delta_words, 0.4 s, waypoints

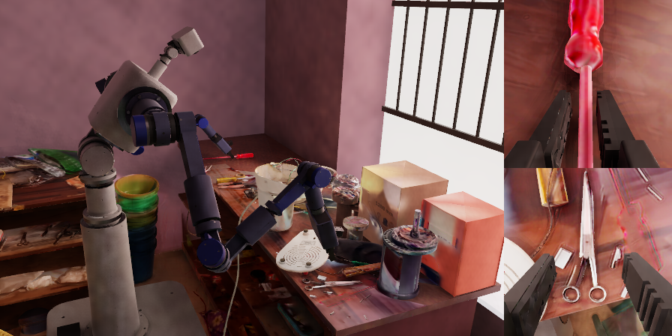R 236 733 1259, 29 95 4, 12 0 -99, 38. L -112 826 2457, 58 78 23, 37 0 -93, 14. Camera 849, 0 34 94, 100 0 0

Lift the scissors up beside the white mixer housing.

R right 20 down 52 away 3 tipnear 1 tipleft 13 close 7 L left 1 up 5 near 1 open 13
